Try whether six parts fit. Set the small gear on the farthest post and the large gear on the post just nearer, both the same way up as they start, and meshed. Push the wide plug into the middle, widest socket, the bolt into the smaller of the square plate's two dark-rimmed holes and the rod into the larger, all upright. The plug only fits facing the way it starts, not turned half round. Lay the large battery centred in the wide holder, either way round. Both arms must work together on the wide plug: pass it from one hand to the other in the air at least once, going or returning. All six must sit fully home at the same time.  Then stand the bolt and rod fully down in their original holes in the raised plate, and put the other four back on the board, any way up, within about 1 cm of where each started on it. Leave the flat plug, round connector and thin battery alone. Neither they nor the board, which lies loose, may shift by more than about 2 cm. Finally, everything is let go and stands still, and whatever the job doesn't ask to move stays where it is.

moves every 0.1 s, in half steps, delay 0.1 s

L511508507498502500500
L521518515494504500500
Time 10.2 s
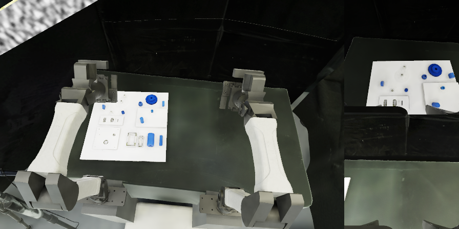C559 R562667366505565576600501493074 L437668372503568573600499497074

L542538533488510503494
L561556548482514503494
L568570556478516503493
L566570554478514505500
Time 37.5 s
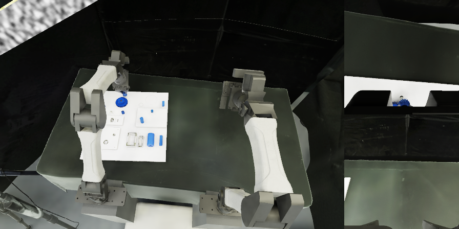C559 R562667366505565576600501493074 L442714410498591541600499508012

L492502503500490504490
L492502503500492504490
L492502503500492504490
L490502501500494504490
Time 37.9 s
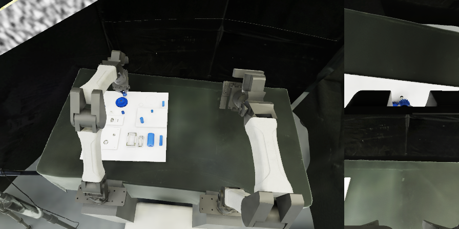C559 R562667366505565576600501493074 L442714410497591541599499511012

L492502501
L494502500
L496502500
hold
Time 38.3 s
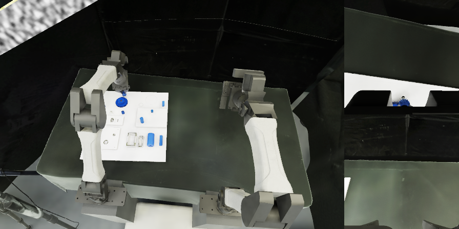C559 R562667366505565576600501493074 L441714411495591542599500513012

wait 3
L500504502
L500508502
L500510502
L502512502
L502516502
L502520502
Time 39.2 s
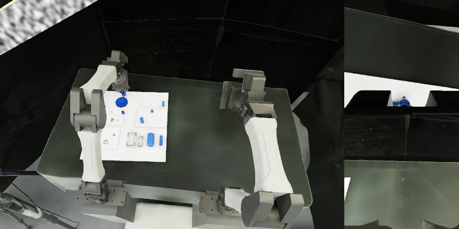C559 R562667366505565576600501493074 L440714411494591542599500513012

L500524500
L500530498
L500530496
L500534494
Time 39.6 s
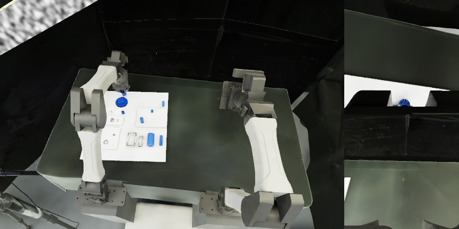C559 R562667366505565576600501493074 L441715412494590543599500513012

L500536494
L499540492
L500500500500500500490
L500500500
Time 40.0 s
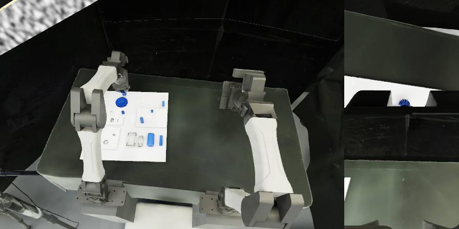C559 R562667366505565576600501493074 L441715412494590544599500513012

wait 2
L502496498
L506490494496502500490
L507488491
L509488487494502500490
L509496487494502500490
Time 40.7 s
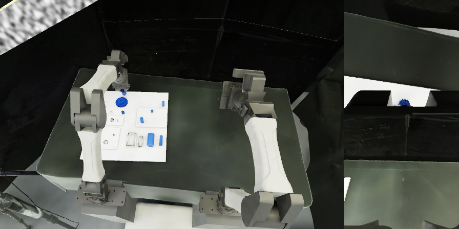C559 R562667366505565576600501493074 L441713412494590544599500513012

L509498487494502500490
L509500491
L510500493
L510500493
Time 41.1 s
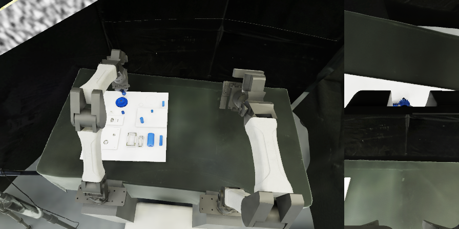C559 R562667366505565576600501493074 L441713412494590542599500513012

L510500493
L508500495
L506500498
hold
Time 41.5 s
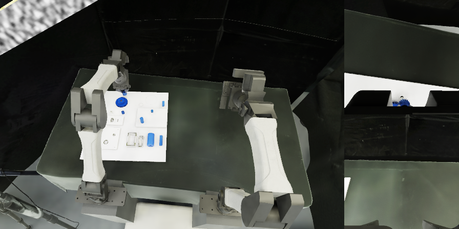C559 R562667366505565576600501493074 L442713411494591541599501513012

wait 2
L496502500
L494502500
L492504501
L490504501
L488506501500502498490
L486506501
L490506501
L492506501
L492506501
L492506503
L492506501
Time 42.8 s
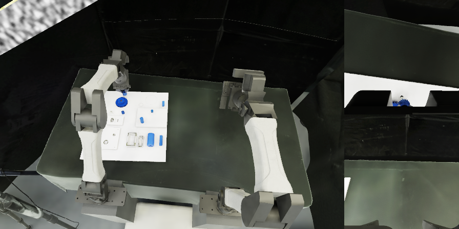C559 R562667366505565576600501493074 L441713411494591541599501512012

L496506502
L500506502
L502506500
L502506498
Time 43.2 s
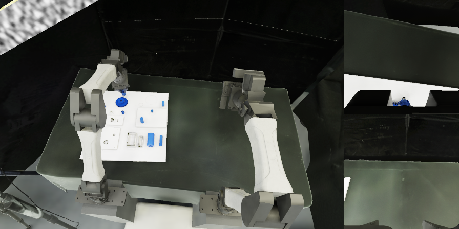C559 R562667366505565576600501493074 L440713411495591542599500512012

L502506498
L502506496
L502504498
hold
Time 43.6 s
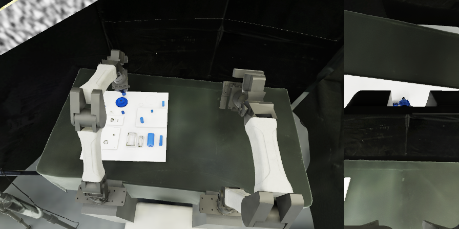C559 R562667366505565576600501493074 L441714411495591542599500511012

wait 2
L500504498
L500506498
L500508498
L500506500
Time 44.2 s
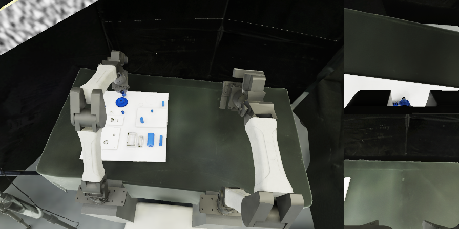C559 R562667366505565576600501493074 L441715411495591541599500511012

L500506502
L500508502
L500512502
L500516500
